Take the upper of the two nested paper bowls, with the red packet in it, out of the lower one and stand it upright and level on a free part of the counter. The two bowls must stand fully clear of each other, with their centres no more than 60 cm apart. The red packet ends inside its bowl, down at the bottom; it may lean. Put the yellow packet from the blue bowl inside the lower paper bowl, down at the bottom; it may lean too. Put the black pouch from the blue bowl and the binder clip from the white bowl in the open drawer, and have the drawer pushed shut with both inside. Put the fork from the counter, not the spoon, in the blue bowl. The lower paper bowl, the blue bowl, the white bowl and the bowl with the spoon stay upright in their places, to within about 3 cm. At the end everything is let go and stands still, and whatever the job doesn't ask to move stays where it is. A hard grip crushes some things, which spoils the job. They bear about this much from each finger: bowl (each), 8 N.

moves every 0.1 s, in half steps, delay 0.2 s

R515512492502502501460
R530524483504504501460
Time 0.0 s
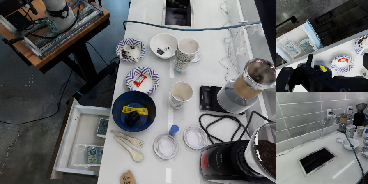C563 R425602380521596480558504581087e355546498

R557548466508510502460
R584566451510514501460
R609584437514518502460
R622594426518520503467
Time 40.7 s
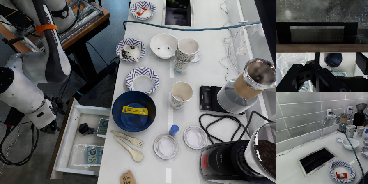C563 R411687310507600499512500599068e405561411

R510574515
R517550507
R510528503
R502508501
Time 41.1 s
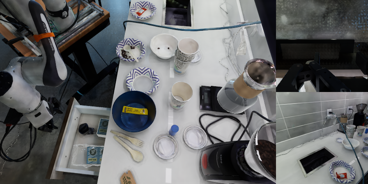C563 R409697313506600500511499599068e404563409

R499496498
R499494498
R499496498
R498496499
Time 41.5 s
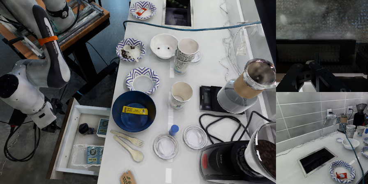C563 R410698313505600500511499599068e405564408

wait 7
R501498502
R501498502
R501498502
R501498502
hold
hold
hold
hold
hold
hold
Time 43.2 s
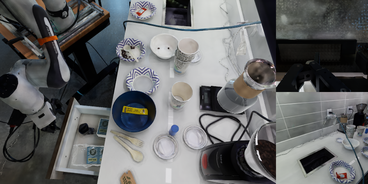C563 R409698313505600500511499599068e405564409

hold
R515500500
R530500498
R543500495
R552500494
R572502489500502494500
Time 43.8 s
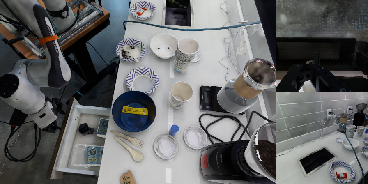C563 R412698313505600500511499599068e406564409

R596504485497500487500
R622506480497500474500
R641508477495500465500
R651510472493498457500
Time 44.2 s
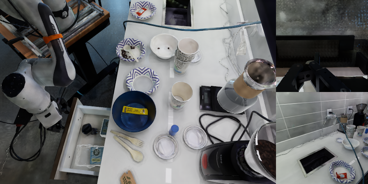C563 R419697313509600500512499599068e407564409

R652512470493498452500
R645514466491498452500
R637516462490500454500
R632516460489500457500
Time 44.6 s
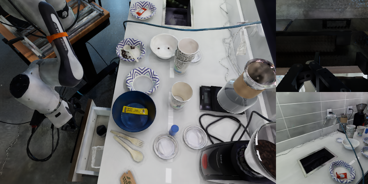C563 R439697313529596499512497599068e406566407

R630516460490500462500
R617516462491498473500
R603516465492498483500
R580516466493500490500
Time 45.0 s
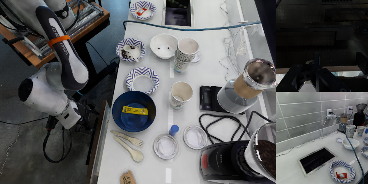C563 R456697311546589497512497599068e404570404

R562516470493502494500
R547516472495504496500
R541516472495504496500
R530516473494504498500
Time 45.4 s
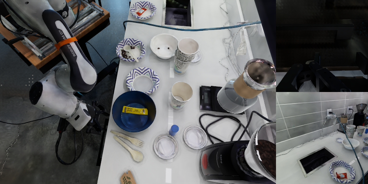C563 R465697310549587497510498600068e406573403

R524516474496504499500
R520516474496504499500
R519514476496504499500
R519514476496504499500
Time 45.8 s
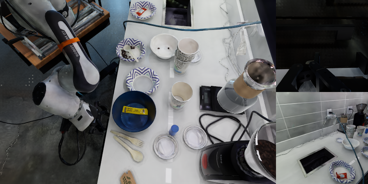C563 R466697309549587497510498599068e407573402

R519514478496504499500
R519514478496504499500
R520512481
R519508485
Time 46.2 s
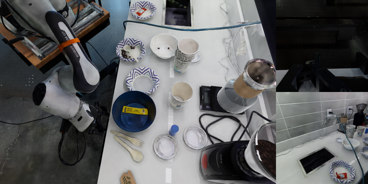C563 R466698308549587497511498599068e407574402

R520504489
R519502491
R519502491
R519502491
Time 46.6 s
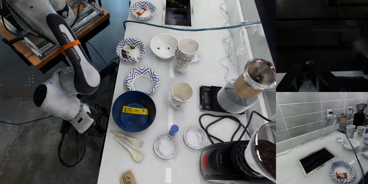C563 R466699307549587496512498599068e407575401

R502492494497500497475
R482482497497500497475
R472448505499500504478
R461414514502500509488
R462368525505500518500
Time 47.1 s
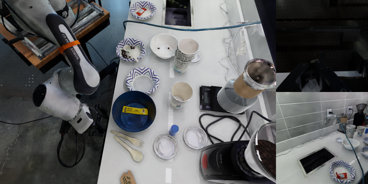C563 R466698306549587495512499599044e407574402

R464338538511500526500
R484318550514502531500
R492318558515502535500
R529356560516504538500
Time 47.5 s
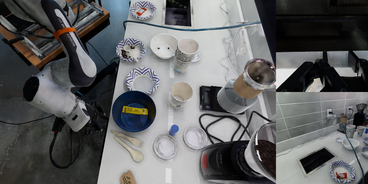C563 R465679306542591497512498599043e408566408

R561396557516504540500
R591446544514504539500
R608480530513504537500
R602504508509504527500
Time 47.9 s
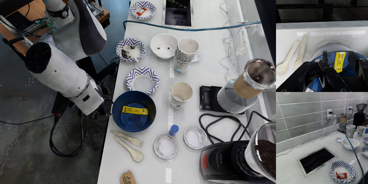C563 R477657315527596504512493599043e413560416

R589516486505504518500
R562522472503504513500
R541522466501504511500
R511516468502504509500
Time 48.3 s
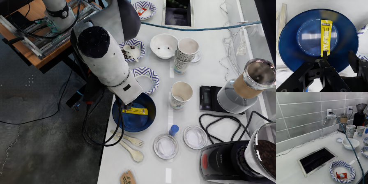C563 R497656319519598507513491599043e422565415

R491510473502504509500
R477506477500502508500
R472504482500502508500
R470504487500502508500
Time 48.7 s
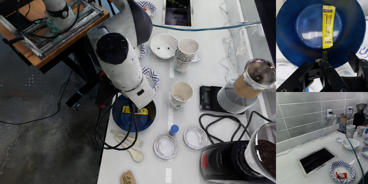C563 R502658317518598507514490599043e426572412

R470504489502502507500
R476504491500502506500
R483504493
R490504497
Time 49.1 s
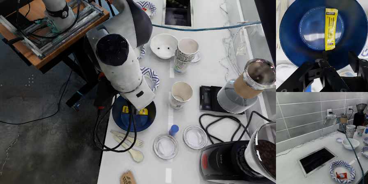C563 R499658316515599507515491598043e426572412

hold
hold
hold
hold
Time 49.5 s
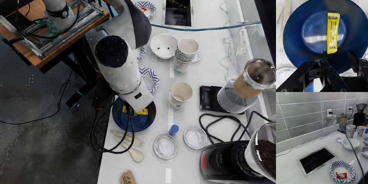C563 R498658315515599507515491598043e426573411

R495518505
R488536507
R485560508
R485578508
R494586507
R502586507
R509570505497496495500
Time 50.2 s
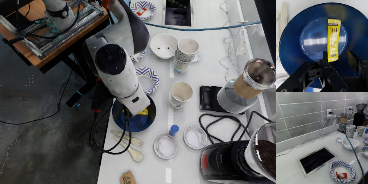C563 R495667316513599508517490598043e426574411

R513554504497496495500
R513538504497496495500
R514530502496496493500
R512518501496496493500
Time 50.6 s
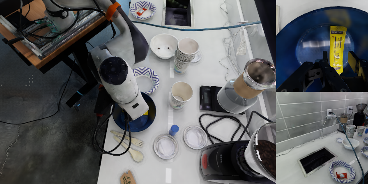C563 R495677317513599509517489598043e427577409

R512512501495496495500
R510506503497496495500
R510502503497496495500
R508502500497496495500
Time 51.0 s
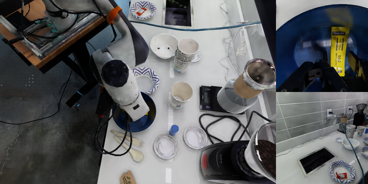C563 R496679317513599508517490598043e428578409

R508502500497496495500
R508502502497496495500
R505502504
R503500505
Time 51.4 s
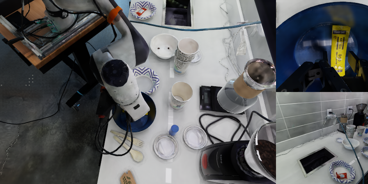C563 R497680317514599507515491598043e428578409

R501498504
R498498506
R498498506
R496498505502502501466
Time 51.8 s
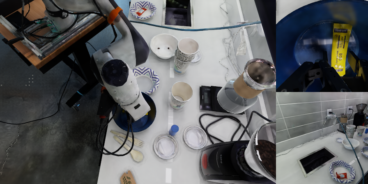C563 R497680317515599507515491599043e428578409

R496498505502502501466
R497498503502502501469
R497500503502500501479
R498500501500500500485
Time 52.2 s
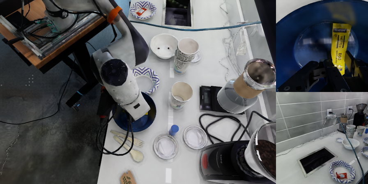C563 R497680317515599507515491598024e428577409

R498500501500500500486
R498500501500500500486
hold
hold
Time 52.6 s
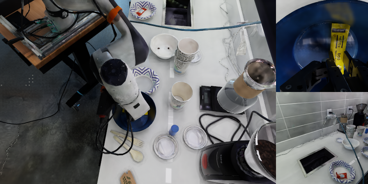C563 R497680317515599507515491598023e427577410

R499476498
R499452498
R500406500
R501366502
R516362546499504487490
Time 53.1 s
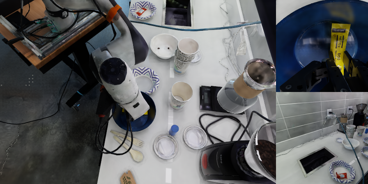C563 R497676317516599506515491598023e426574411

R531374583495508472490
R544422633495510459490
R547464667493512452490
R529516670492508460490
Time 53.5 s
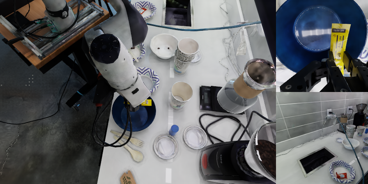C563 R503658323528596504516491598023e423564418

R505558666495506474490
R485582618497504489490
R484580570495502495490
R489558526
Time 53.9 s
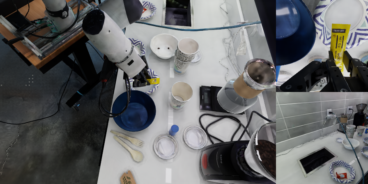C563 R509663347545589501519490598023e418552428

R498540501
R508530488
R516528482
R520520481
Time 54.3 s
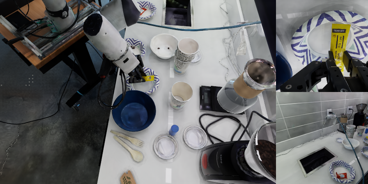C563 R505673353545589500519491598022e417551429

R522512481
R522504481
R522498479
R522496481
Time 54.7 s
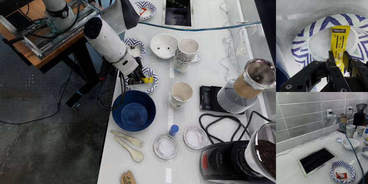C563 R506675353545589499519491598022e418552428

R517498482
R511500489
R506502493
hold
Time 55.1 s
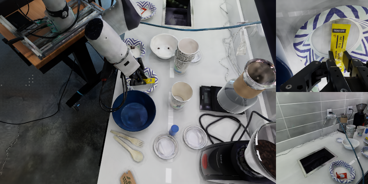C563 R508675350547588499519492598022e418553427

hold
hold
R499498504
R499498504
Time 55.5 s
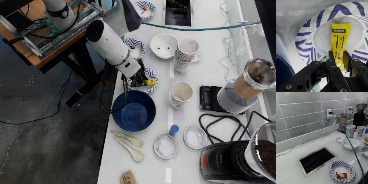C563 R508675350547588499519492598022e419554426

R499498504
R497498503
R497498503
R497498503
R497498503
R497498503
R497498503
R497498503
R497498503
R497498503
R497498503
R497498503
R497498503501500502514
R497498503501500502512
R495476503501500502512
R491456504501500502510
R476420497
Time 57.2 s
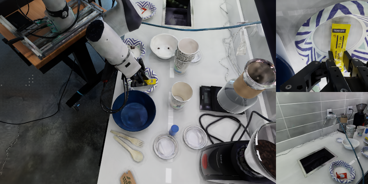C563 R509675350547588499519491598033e418553427

R461394491
R423402462498506501500
R389422438494512498500
R361456417495516496500
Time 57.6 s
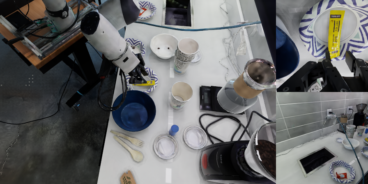C563 R506662348548588499518492598034e414549430

R351482408495514496500
R354494405493514494500
R361496403494512492500
R370498399494512492500
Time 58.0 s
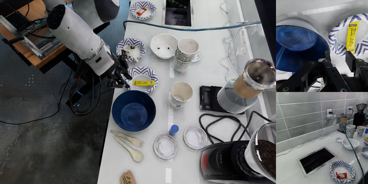C563 R482655332549586490528495596034e406545433

R376498395492510492500
R408514375492512492500
R439532354491512489500
R490566352493512490500
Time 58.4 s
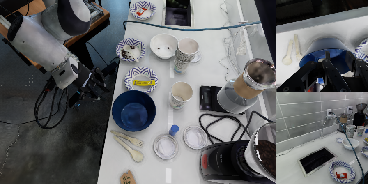C563 R463654320551584484534497594034e402546429

R527596354494510492500
R555610385495506495500
R571610410495504496500
R570592435494502498500
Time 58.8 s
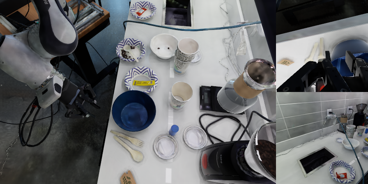C563 R461661305554582479539497592034e403553420

R562572449494502500500
R543544458494502500500
R525526463494502498500
R513516468494504498500
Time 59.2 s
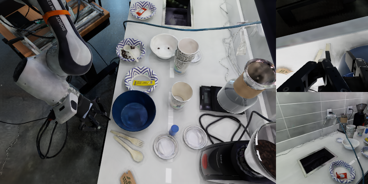C563 R469672300554582480539498592034e407561411

R508512471496504499500
R505514474
R505516476
R506516479
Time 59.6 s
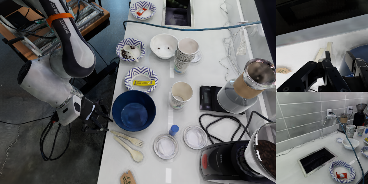C563 R470672299554581479539498592034e408563410

R504514485
R505508491
R505502497
R502496501
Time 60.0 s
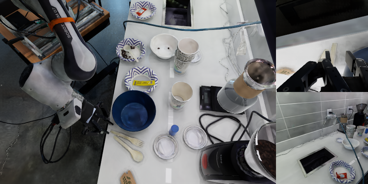C563 R470675296554581477540499592034e408565409

R501494502
R499496504
R499498504
R498498506
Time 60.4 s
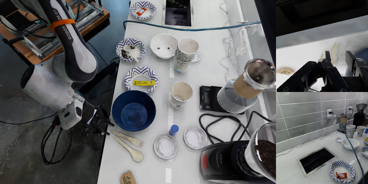C563 R471674296554581477540499592034e408566408

R498498506
R498498506
R498498506
R496498505
R496498505
R496498505
R496498505
R496498505
R497498503
R497498503
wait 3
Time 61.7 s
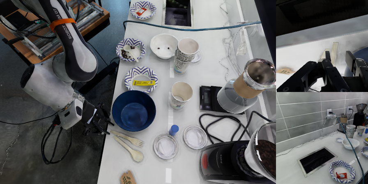C563 R471674296554581477540499592034e408565408

hold
R501506496500500500485
R506512493500500500485
R508518492500500500488
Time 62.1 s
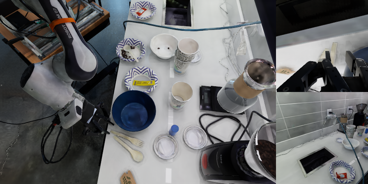C563 R471674297554581477540499592031e408565409

R513524489
R516528488
R518530486
R519528483
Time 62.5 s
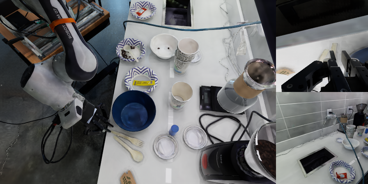C563 R471675297554581478540499592018e408566408

R521526479
R519522476
R520520474
R518520474
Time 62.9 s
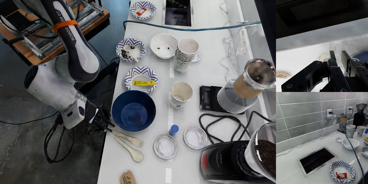C563 R472677298554581478540498592018e409566408

R517518476
R515516475
R515514477
R515514477
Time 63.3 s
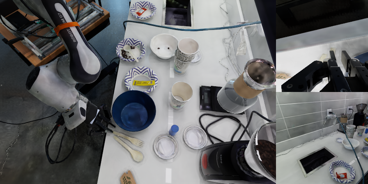C563 R472678297554581478540499592018e409567407

R515514477
R514512481
R510510486
R507504491
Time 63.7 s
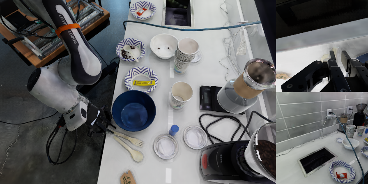C563 R473679296554581477540499592018e410569406

R503500497
hold
R497498503
R497498503
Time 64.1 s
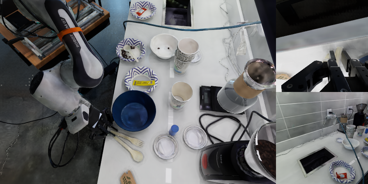C563 R474680294554581477540499592018e410571405

R497498503
R497498503
R497498503
R497498503
R497498503
R497498503
R497498503
R497498503
R497498503
R499498504
R499498504
R498500506
R499500504
R499498504
R499498504499498502481
R499500504499498502481
R499500504499498502484
R499500504499500502489
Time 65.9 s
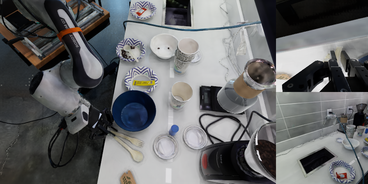C563 R474680294554581477540499591010e410571405

R499500504499500502489
R499500502500500500489
hold
hold
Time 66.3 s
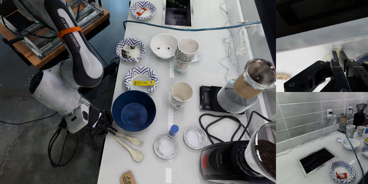C563 R474680295554581477540499592010e410570405

hold
R494482498
R488464499
R484444500
R482430499
R482408503
